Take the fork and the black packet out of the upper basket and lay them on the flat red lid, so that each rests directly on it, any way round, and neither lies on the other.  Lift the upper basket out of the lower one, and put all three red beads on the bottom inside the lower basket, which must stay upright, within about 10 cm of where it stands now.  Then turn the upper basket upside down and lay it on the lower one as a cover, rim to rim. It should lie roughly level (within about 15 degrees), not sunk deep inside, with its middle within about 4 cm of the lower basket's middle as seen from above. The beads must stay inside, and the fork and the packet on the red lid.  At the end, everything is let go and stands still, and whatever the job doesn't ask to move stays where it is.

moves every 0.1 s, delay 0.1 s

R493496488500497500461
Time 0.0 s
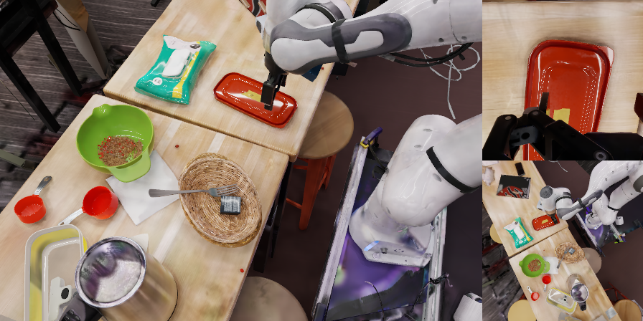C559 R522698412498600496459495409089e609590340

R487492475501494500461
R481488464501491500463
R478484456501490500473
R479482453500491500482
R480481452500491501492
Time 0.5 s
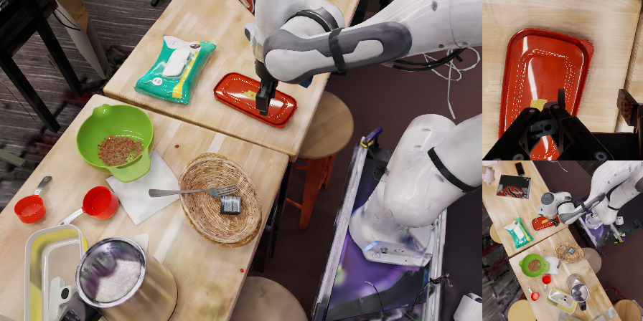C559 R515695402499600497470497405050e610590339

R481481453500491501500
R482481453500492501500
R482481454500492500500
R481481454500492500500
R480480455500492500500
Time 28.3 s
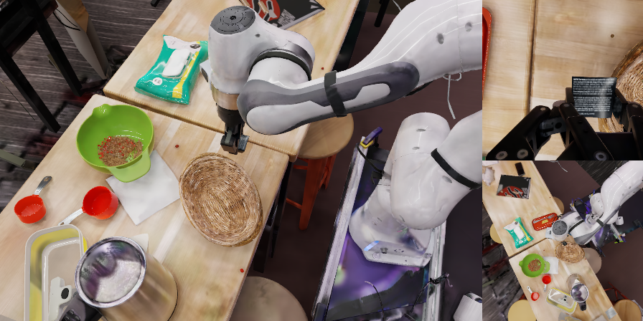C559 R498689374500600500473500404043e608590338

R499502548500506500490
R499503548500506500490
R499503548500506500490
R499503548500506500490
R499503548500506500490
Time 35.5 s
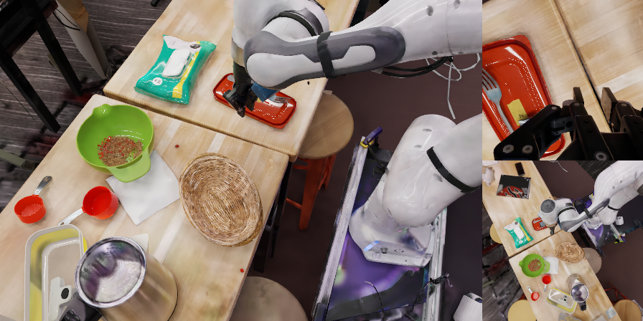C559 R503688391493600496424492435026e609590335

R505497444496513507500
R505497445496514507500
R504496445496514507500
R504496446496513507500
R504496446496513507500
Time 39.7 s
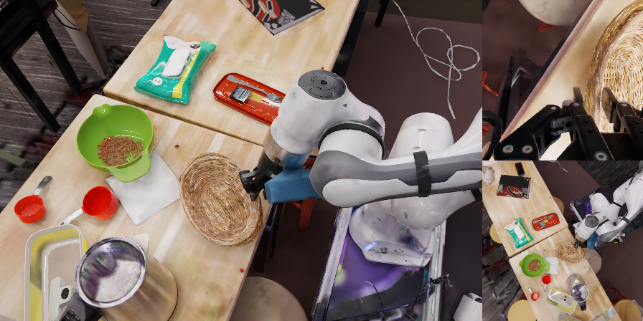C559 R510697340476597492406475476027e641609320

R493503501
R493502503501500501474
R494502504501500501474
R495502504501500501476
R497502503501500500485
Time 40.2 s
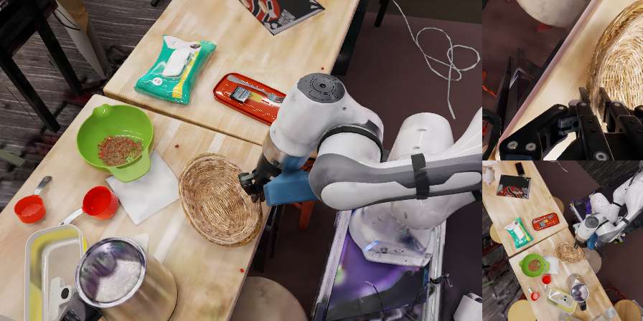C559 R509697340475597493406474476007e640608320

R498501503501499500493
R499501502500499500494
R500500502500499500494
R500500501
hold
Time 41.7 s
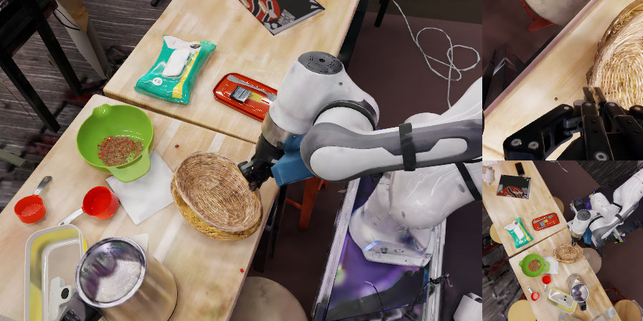C559 R507694347469594483416465459006e639607322

R503451491497498509495e533531492
R505447489498498506495e527528490
R505457491498499504495
R505470494498500503495
R505483496
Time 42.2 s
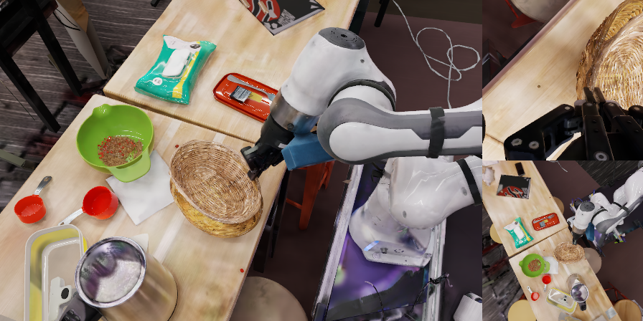C559 R506681346462591481420458458005e645612321

R506490496
R505491495
R505491495
R504491496
R503493497
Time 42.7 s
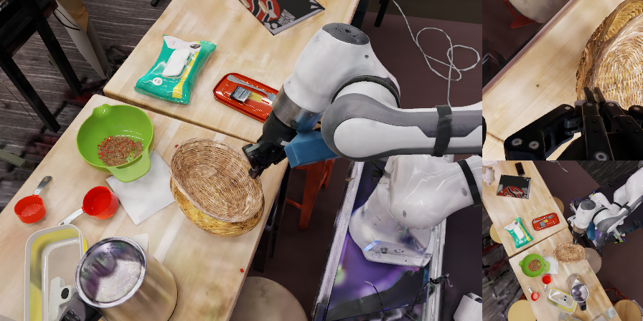C559 R507679345462590480420457458005e646613320

R502496498
R501499498
hold
R500502499
R500502499
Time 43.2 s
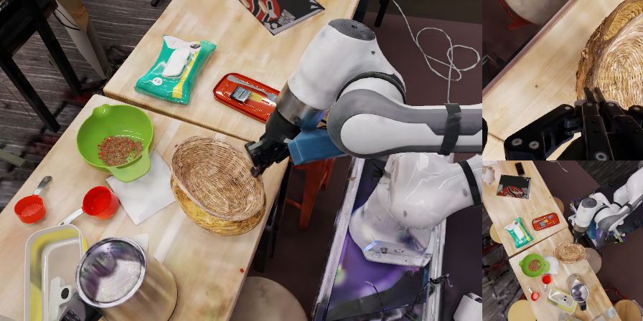C559 R508678345461590480420456459005e648615320

R500502499
R500502499
R500502500
R500502501
R500502502
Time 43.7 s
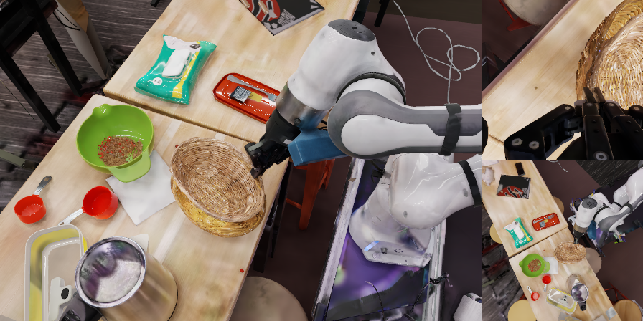C559 R508678344462590480420457459005e648615320

R500502502
R499501502
hold
hold
hold
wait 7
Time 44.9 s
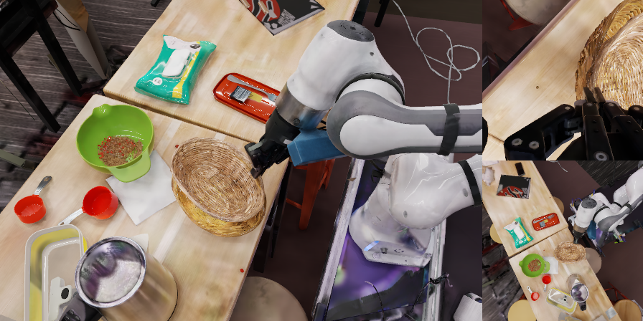C559 R508678345462590480420457459005e647614321

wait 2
R500514499502499497496
R500527499503499494496
R500528499503499494496
R500532500503500494496
R500531500503500495496
R500530500504500495496
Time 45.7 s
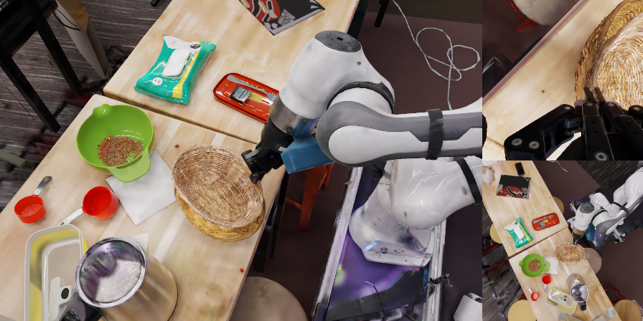C559 R508686345467593481418462458005e644610322

R501522499503500497496
R502521499502500497496e491496492
R504522499e493497491
R504522499
R505522500
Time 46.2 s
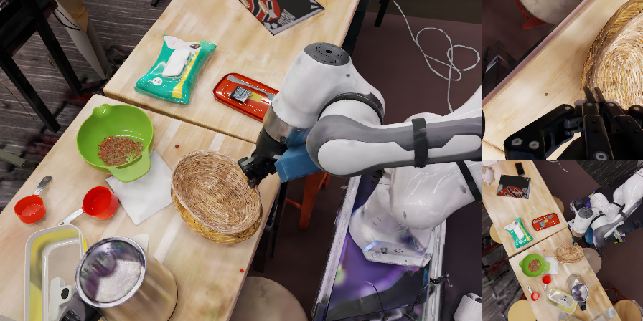C559 R506691345469594484417465456005e640607323

R505522501
R506522501
R505521500
R505518500
R505516499e496500490
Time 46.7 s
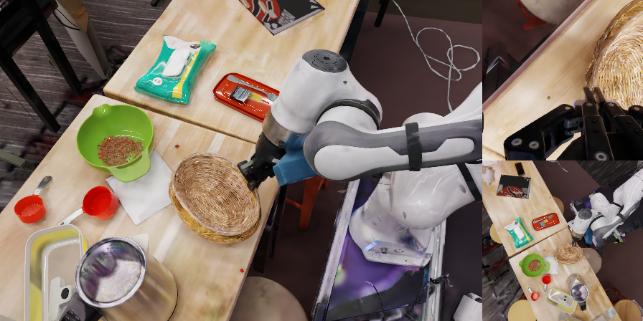C559 R506694345469594484416465458005e639606323

R506515499500499499521
R506514500501499499521
R507513501501499499520
R505510502501499499511
R503507503
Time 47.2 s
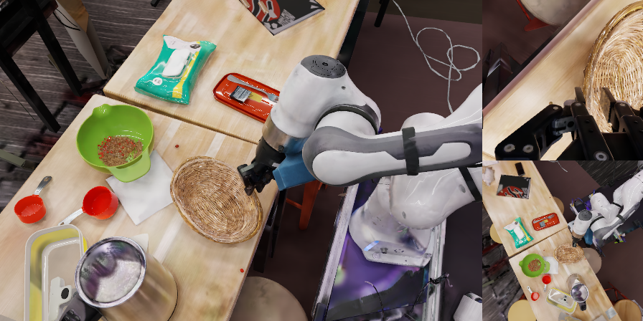C559 R507697344470594484416466457026e638606322

R502503503
R501500502
hold
hold
hold
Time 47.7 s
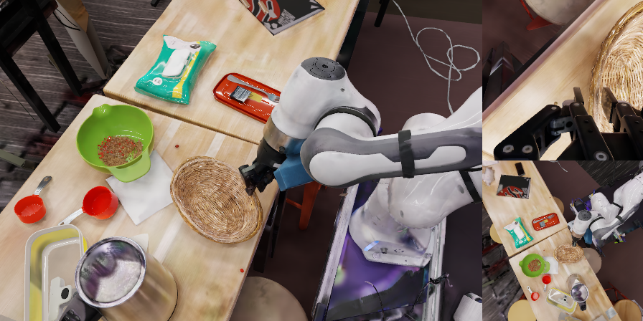C559 R508697345470594485416467456026e637606320

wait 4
R501498499502500496500
R501497499504500492500
R501497500504500492500
R501497502503501493500
R500499502501502494500
R501501502501502495500
R501501502501502495500
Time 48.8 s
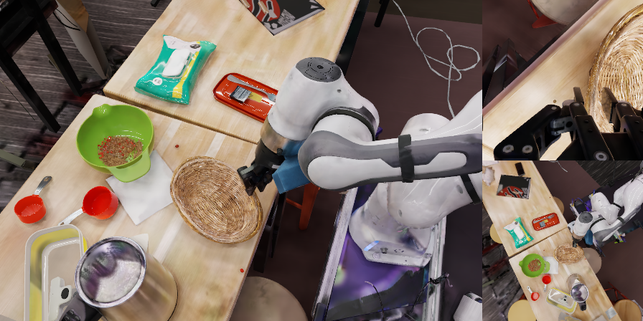C559 R508696344474596487416470454026e636606318

R501501502501502495500
R500501501500502496500
R500500501500502497500
hold
hold
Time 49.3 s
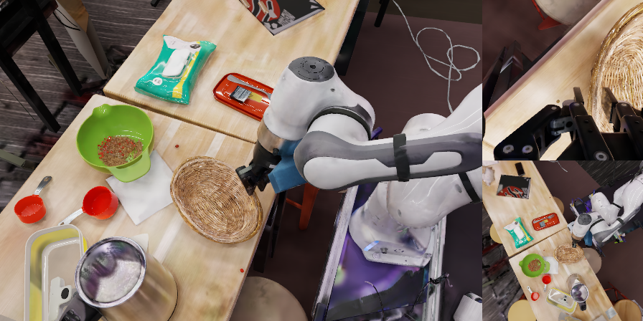C559 R508697345478597488414475456026e634605319

hold
hold
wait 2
R497489498502498499500
R494478496503497497500
R487473492505495495500
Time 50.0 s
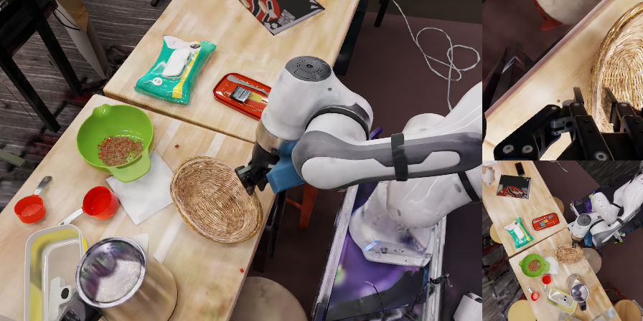C559 R508695344479597489414477454026e633604318

R480474489506495494500
R471483485507494492500
R465492483507494491500
R460498481506493489500
R457501480506493489500
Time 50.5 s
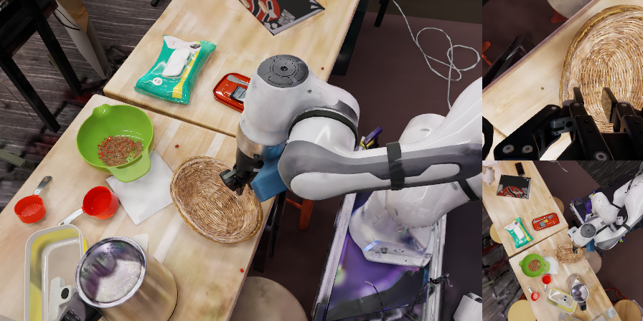C559 R500687340487599499416489446026e624599318

R455501480505492489500
R454501479505492489500
R456501480505493489500
R460501481504494490500
R465501484503495492500
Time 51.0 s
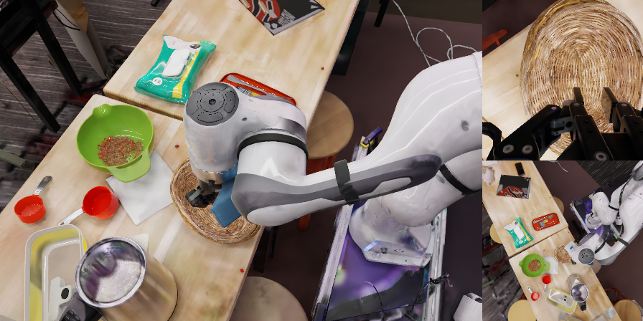C559 R486687333500600509421505439026e605592322

R475501488501497494500
R479501490500497495500
R483500492500497496500
R484500492501497496500
R486500492501498497500
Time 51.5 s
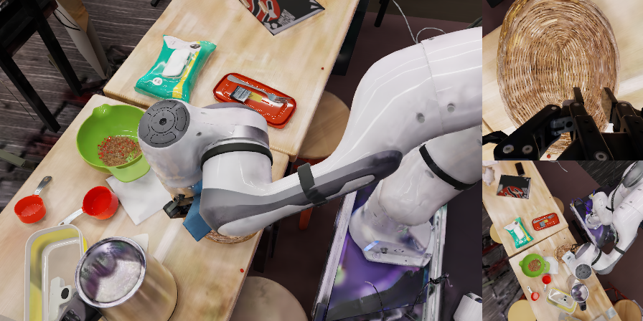C559 R479687330505599512424512436026e592590327

R487501492501498497500
R488501492500498497500
R488501493500498497500
R489501493500498497500
R492502495
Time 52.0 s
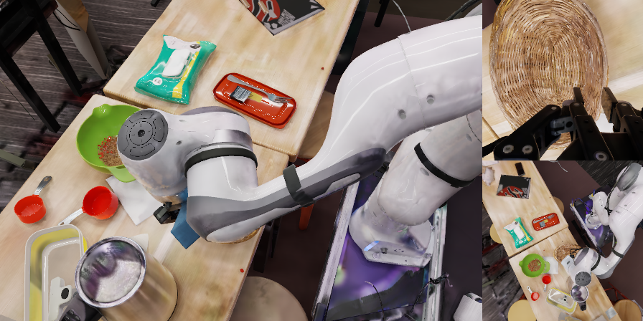C559 R475687328508599515426516435026e587589329

R495502496
R497502497
R498501497
R498501497
R499501498
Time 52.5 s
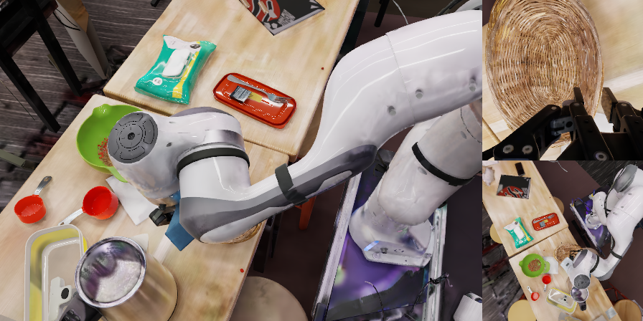C559 R474687328509599515426516435026e584589331

hold
hold
hold
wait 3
R500510497503499497500
R499520494506497493500
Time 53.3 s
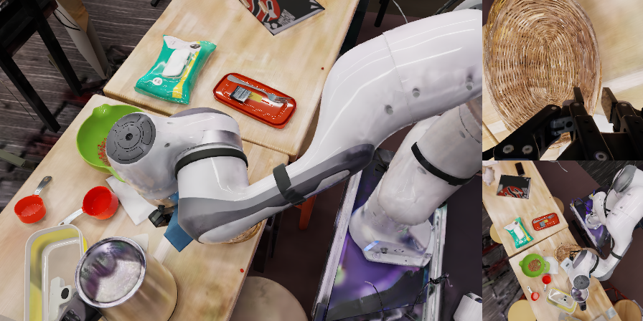C559 R474687327509598515427517434026e582589332

R499525493505498493500
R497525493503499494500
R496522496500500497500
R497519498
R497512498
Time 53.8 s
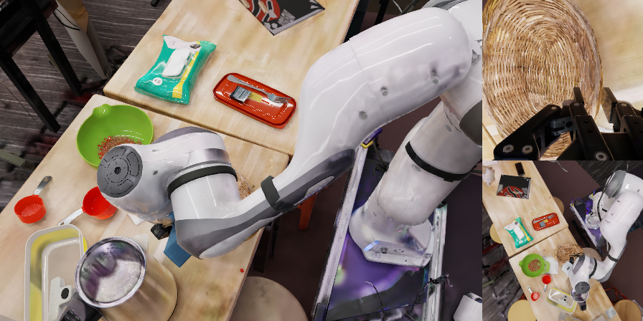C559 R475695326516597521430526434026e576590335

R497507497
R496504497
R496503497
R496503498500500502474
R497503498500500502474
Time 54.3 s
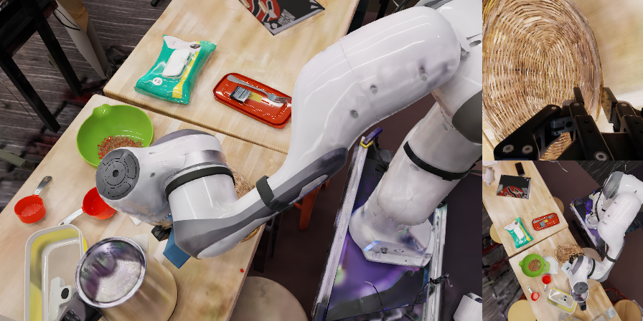C559 R474697326517596520430526434024e574590336

R497503498500500501477
R499503499500500501486
R500502500500500501495
R500502500500500501495
R500502500500500500495
R500502500
R500502500
R500502500
R500502500
R501495500501500498495
R501489501503500495495
R503480502504500492495
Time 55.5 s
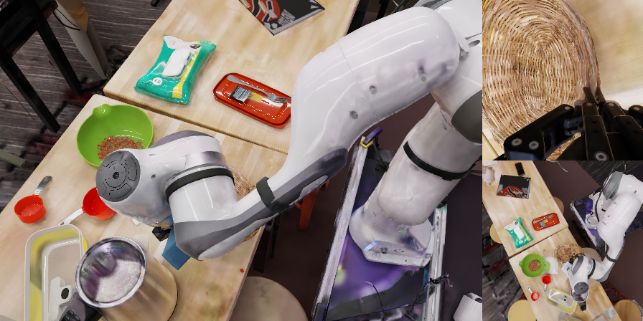C559 R474697326516596521430526434005e573590337

R505473503505501490495
R507464504505501489496
R510459506505501489496
R512454507505501489497
R513451507505501490497
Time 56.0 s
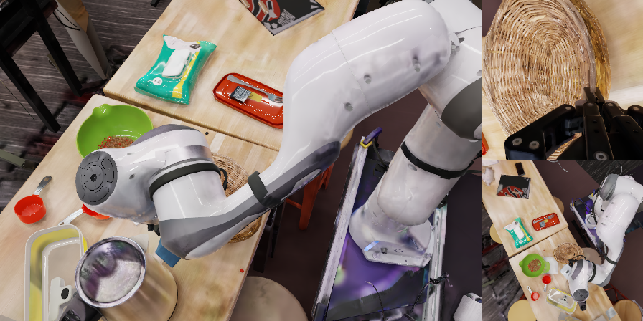C559 R476688328525593527432537436004e571591338

R511462505504500492497
R508473502502500494497
R507483500501499495497
R506488500501499495497
R506489500501499496497
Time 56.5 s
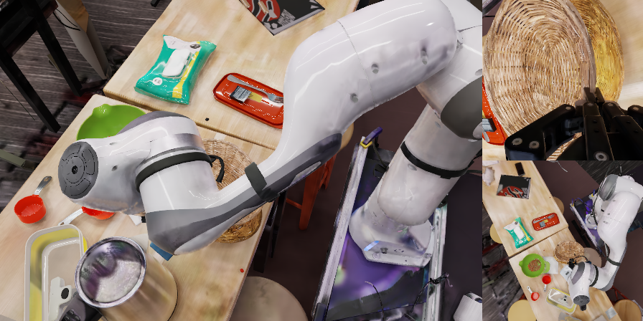C559 R477681330529591530433541438004e570591338

R506488499500499496497
R505489499500499497497
R504492500
R503496500
R502499501
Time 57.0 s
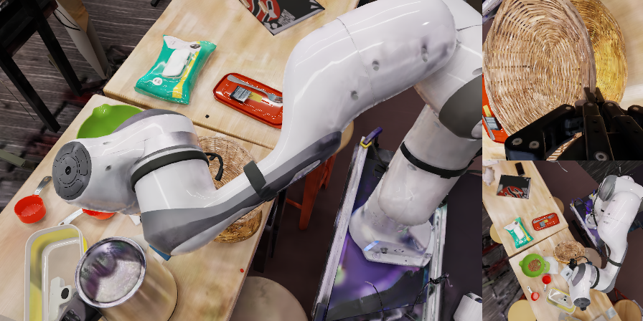C559 R478678329531590531435544438004e570591339

hold
hold
hold
hold
R500500514
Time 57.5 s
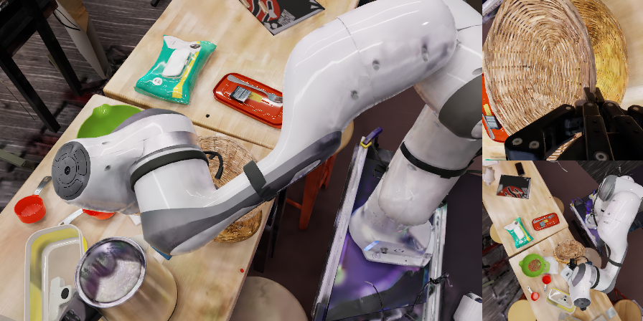C559 R478678329531590531436544437004e569591339

R499499528500502500497
R499499540
R499498547
R499497549501501502497
R500497549502501503497
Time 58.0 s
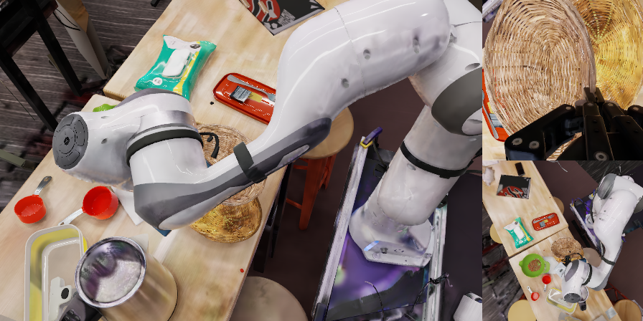C559 R477678342534590528435544438004e569591340

R500498548502500504497
R500499548503500504497
R500501548503500504497
R500502548503500504497
R500506545502500504497
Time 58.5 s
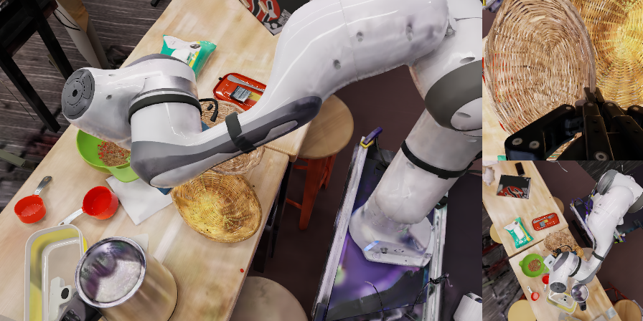C559 R476677359534590528433544440004e570591342

R500510544502500504497
R501515540503500504497
R501520538503500504497
R500527533503500503497
R499533531502500503497
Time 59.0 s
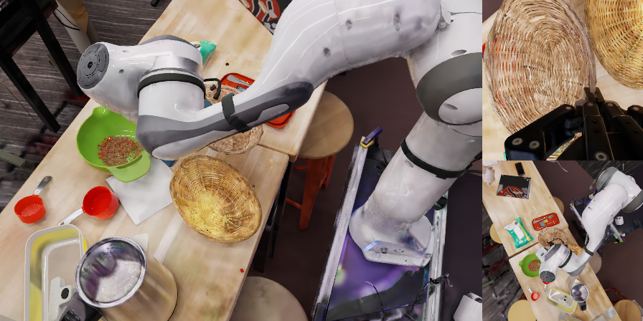C559 R476682373533590528431543441004e570591345

R498536526
R498535522
R498531518
R498521512
R498518508502500503497
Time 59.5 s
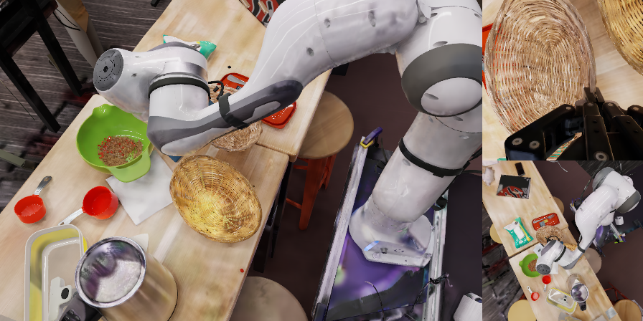C559 R477693381533590528431543441004e567592348

R498515506502500503497
R498515505502501503497
R498515505502501503497
R498515505502501503497
R498515505502502503497
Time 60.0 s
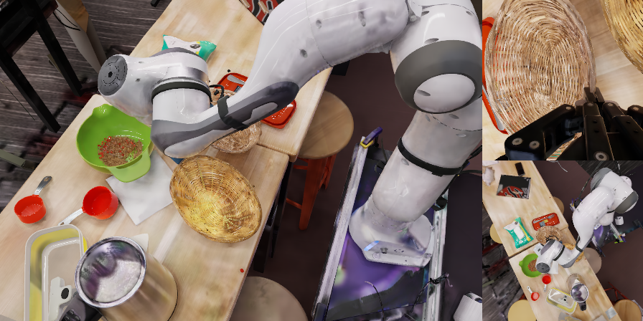C559 R476697381533590528432543440004e566592350

R498514505503502503497
R498513505503502503497
R498510504503502503497
R498507503502502504497
R498505502502502504497
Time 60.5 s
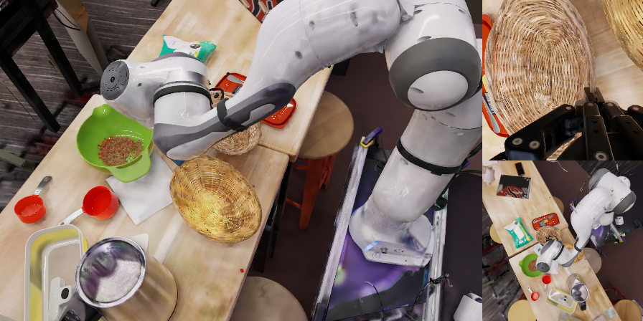C559 R476700382533590528432543440004e565593351

R498504502502502504497
R499504502502502503497
R499504502502502503497
R500503502502502503497
hold
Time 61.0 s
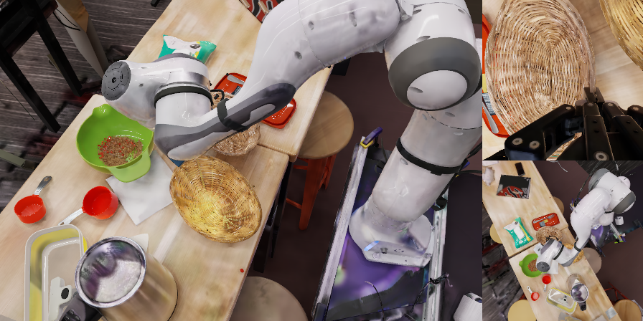C559 R476701383531591528431542441004e565593351

hold
hold
hold
hold
hold
